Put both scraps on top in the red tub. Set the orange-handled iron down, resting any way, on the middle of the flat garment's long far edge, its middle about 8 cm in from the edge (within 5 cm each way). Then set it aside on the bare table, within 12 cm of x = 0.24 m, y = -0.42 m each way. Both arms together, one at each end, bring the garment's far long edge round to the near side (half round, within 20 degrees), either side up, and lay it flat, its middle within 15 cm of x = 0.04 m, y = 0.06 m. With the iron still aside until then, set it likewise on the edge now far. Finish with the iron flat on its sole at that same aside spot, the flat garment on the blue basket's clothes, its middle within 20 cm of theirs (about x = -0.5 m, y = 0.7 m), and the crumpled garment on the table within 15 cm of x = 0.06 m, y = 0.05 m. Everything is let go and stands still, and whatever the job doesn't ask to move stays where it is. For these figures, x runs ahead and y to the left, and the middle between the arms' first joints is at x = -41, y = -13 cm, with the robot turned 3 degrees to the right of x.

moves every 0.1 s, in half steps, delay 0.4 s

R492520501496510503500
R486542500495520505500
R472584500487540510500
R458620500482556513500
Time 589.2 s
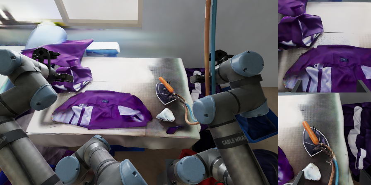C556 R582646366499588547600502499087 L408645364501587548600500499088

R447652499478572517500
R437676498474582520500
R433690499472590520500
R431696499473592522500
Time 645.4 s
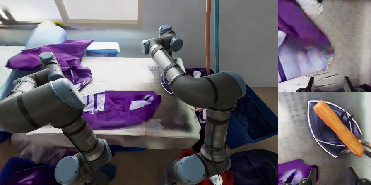C556 R557704435516597482598482489056 L372721396496600494400496506053

R545504516511444519500
R530504510508466511500
R517502506505482505500
R508502503503492504500
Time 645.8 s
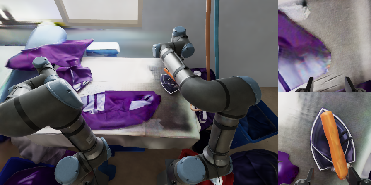C556 R568705439506600496594496534060 L370723394500600499403500523055

R504502501
hold
hold
hold
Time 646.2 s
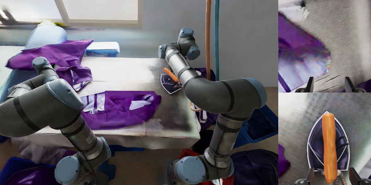C556 R572705441500600500586500550060 L370723393500600500403500524055

hold
hold
hold
R500522500
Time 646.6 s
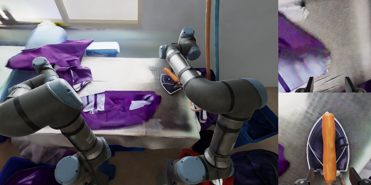C556 R573705441499600500586500551060 L370723393500600499403500524055

R500544498
R502576498
R502602498
R502608498
R502608498
R502590498
R502572498
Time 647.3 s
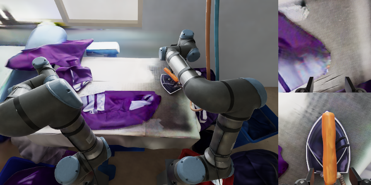C556 R573709441499600500586501551060 L370723394500600499403500524055

R502550498
R500530500
R500518500500500498460
R500508500500500498460
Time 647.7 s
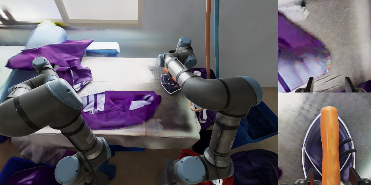C556 R573721440499600500586501551060 L370723393500600499403500524055

R500504500500500498460
hold
R498500500500498500460
R500498500500500500464
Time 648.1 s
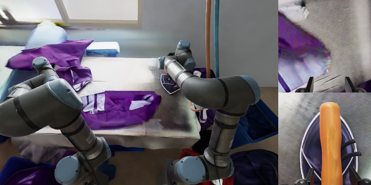C556 R573726440499600500586500551060 L370723393500600499403500524055

R500498500500500500471
R500498500500500500470
R500498500500500500470
hold
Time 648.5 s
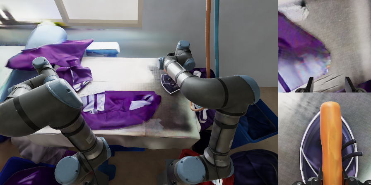C556 R573726440500600500586500551029 L370723393500600499403500524055

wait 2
R500492500
R500486500
R498472498
R494456497
R479440495
R465424493
R443422484
R424422474
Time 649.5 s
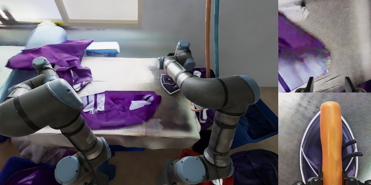C556 R573726440500600499586500551029 L370723393500600499403500524055

R400434465
R381446458
R359462446
R345472440
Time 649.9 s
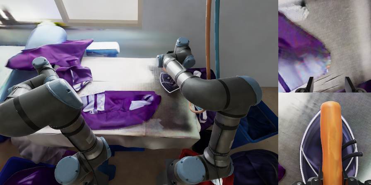C556 R569720438500600499586500551029 L370723393500600499403500524055

R327480433
R317484428
R304484426
R298486423
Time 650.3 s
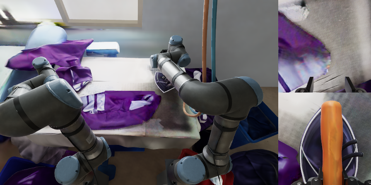C556 R556714434500600499586500551029 L370723393500600499403500524055

R291486421
R289486420
R289486420
R291486419
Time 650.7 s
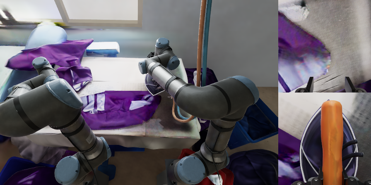C556 R534713425501600499586500551029 L370723393500600499403500524055

R300488422
R306488426
R319498432
R332508434
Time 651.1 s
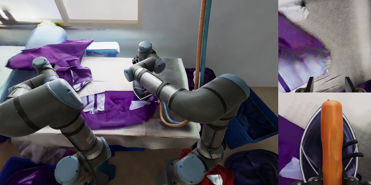C556 R509712416501600499586500551029 L370723393500600499403500524055

R351522442
R366532450
R387540459
R405546467
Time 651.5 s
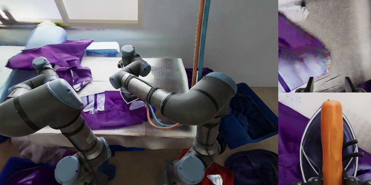C556 R486712406501600500586500551029 L370723393500600499403500524055

R430546477
R449544485
R469534492
R481528496
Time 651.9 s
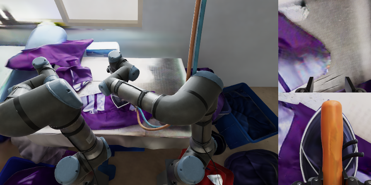C556 R468717399501600500586499551029 L370723393500600499403500524055

R490516499500500502533
R494508501500500502533
R496502501500500502533
R498500500500500502533
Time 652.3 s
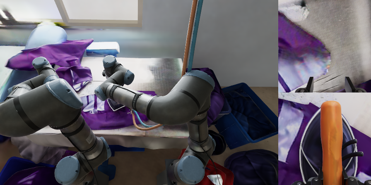C556 R463722397501600500586499551029 L370723393500600499403500524055

R498500500500500502531
R500500500500500500515
hold
hold
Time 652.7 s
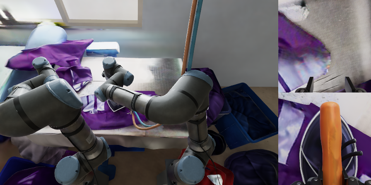C556 R462724397500600500586500551046 L370723393500600499403500524055

hold
hold
hold
hold
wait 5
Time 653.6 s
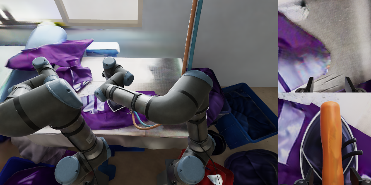C556 R462724397500600500586500551062 L370723393500600499403500524055

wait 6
R500504502500498500500
R503510504500496500500
R503510504
R503508504
R502506502498498500460
R502502502498498500460
R502502500498500500460
R502500500
R500498500500500500460
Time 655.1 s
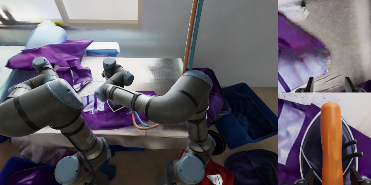C556 R462725398500600500585500553062 L370723393500600499403500524055

R500498500500500500463
R502498502500500500471
R500496502500500500470
R500492502500500500470
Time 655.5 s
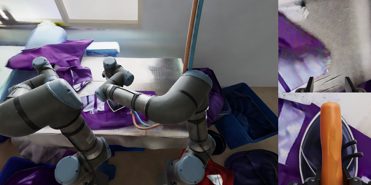C556 R462725398500600500585500553033 L370723393500600499403500524055

R500486500
R502472502
R505458503
R517442510
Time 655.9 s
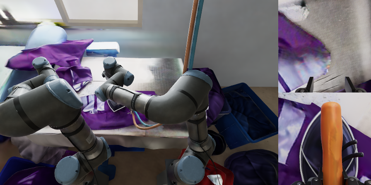C556 R462725398500600500585500553029 L370723393500600499403500524055

R530428516
R554428523
R573428530
R596440539
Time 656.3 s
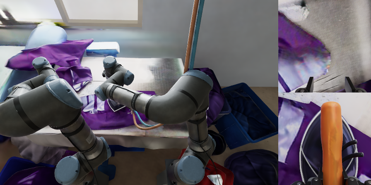C556 R463723398501600499585500553029 L370723393500600499403500524055

R613452547
R637468554
R653480558
R670488566
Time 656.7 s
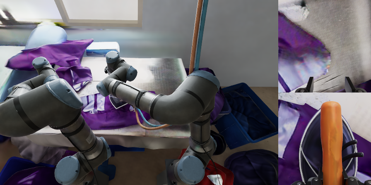C556 R469716400501600499585500553029 L370723393500600499403500524055

R683492570
R694492574
R700494578502502502490
R707494579
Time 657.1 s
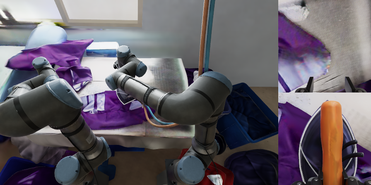C556 R485712406500600499585500553029 L370723393500600499403500524055

R709494581
R709494581
R705494581
R698496578
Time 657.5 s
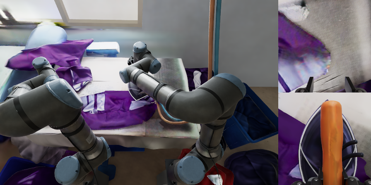C556 R511712416500600499585500553029 L370723393500600499403500524055

R692500575
R677508571
R666516566
R647528559
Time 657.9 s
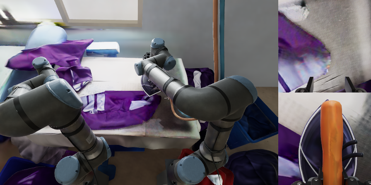C556 R533711425500600499585501552029 L370723393500600499403500524055

R632538553
R609546546
R590552538
R565552530
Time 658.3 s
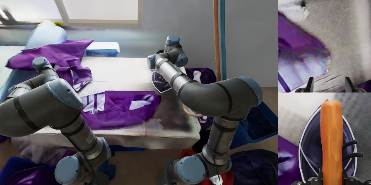C556 R555713433500600499585501552029 L370723393500600499403500524055

R543550522
R524540515
R514530510
R505520505502502500533
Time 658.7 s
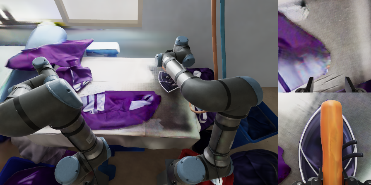C556 R569719438500600499585501552029 L370723393500600499403500524055

R503512504502502500533
R501504504502502500533
R498500502502502500533
R498500502502500500531
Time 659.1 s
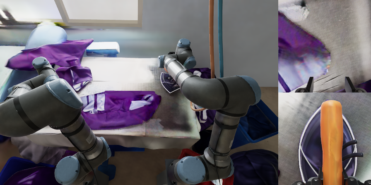C556 R573724440500600499585501552029 L370723393500600499403500524055

R498500500500500500515
hold
hold
hold
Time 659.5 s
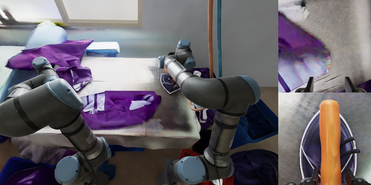C556 R573725440500600500586500551054 L370723393500600499403500524055

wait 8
R502478500 L502520498
R502454500 L504540497
R502414500 L507572495
R500382500 L511598492500498500500
R500358500 L511608492
R502344500 L509610493
R502354500 L507592495
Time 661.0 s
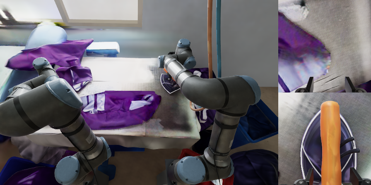C556 R573723440500600499586500551062 L370725393500600500403500524055

R502368498 L504576497
R502404498 L504558497
R502438498 L502546498
R502466500 L502532498500498500460
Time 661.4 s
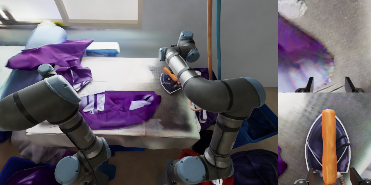C556 R573705441500600499586500551062 L371738393500600500403500524055

R502482500 L502520500500498500460
R502492500 L502512500500498500460
R502496500 L502506500
L502504500500500500460
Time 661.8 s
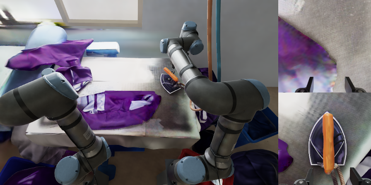C556 R573695441500600499586500552062 L371744392500600500403500523055

L502504500500500500470
L500502500500500500485
L500502500500500500485
L500500500500500500486
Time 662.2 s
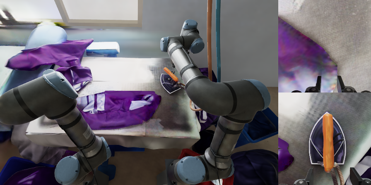C556 R573693440500600499586500551062 L371746393500600500403500523022

L500500500500500500486
L500500500500500500486
hold
hold
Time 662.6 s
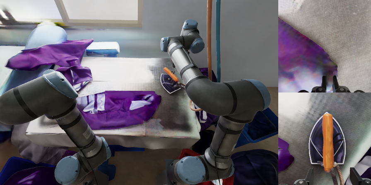C556 R573693440500600500586500551062 L371746392500600500403500523014

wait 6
L491476493
L482452488500498500490
L463404477500496500490
L445362469500492500490
L423334454500490500490
L407318442500488500490
L387320425500486500490
L373328412500486500490
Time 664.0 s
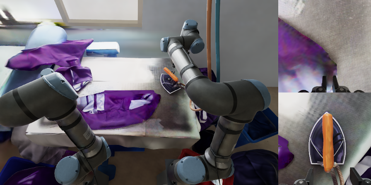C556 R573693440500600500586500551062 L370741391500600499402500522013

L359346396500482500490
L347364386500478500490
L336390375500476500490
L328410366500474500491
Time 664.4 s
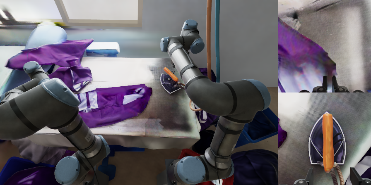C556 R573693440500600500586500551062 L357719384500600499401501516010

L321434359500474502491
L319452355500474502491
L322472347500472502491
L325490340500472500491
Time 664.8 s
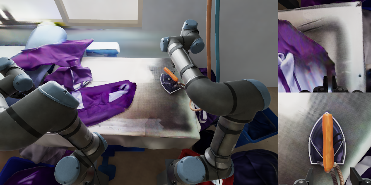C556 R573693440500600500586500551062 L341705372501600499400501509009

L336508331500472500491
L344522321500472500491
L359538313500468500491
L371552308500464500491
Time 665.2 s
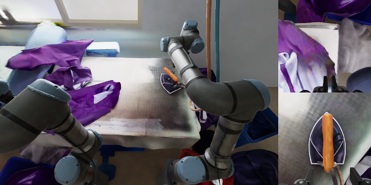C556 R573693440500600500586500551062 L320699355500600499400500498009

L386566304500460500491
L400580300500458500491
L418592297500458500491
L432602297500458500491
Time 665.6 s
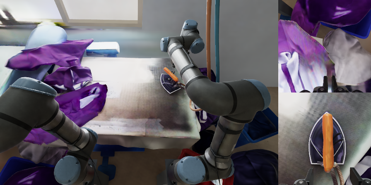C556 R573693440500600500586500551062 L301701335501600499401501485009

L446610297500460500491
L456616298500460500491
L465622299500460500491
L468624298500460500491
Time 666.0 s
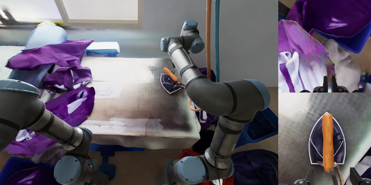C556 R573693440500600500586500551062 L288710311501600500405500469009

L472626298500460500491
L475628300500460500491
L479628299500458500491
L481630301500458500491
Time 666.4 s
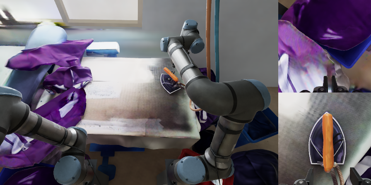C556 R573693440500600500586500551062 L282723287501600500412500453009

L483630300500458500491
L485632300500458500491
L487632300500462502491
L489632302500464502491
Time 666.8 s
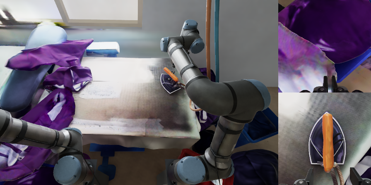C556 R573693441500600500586500551062 L278740260501600500422500437009

L491632301500470502491
L495634303500474500491
L497634303500478500491
L502636304500482500491
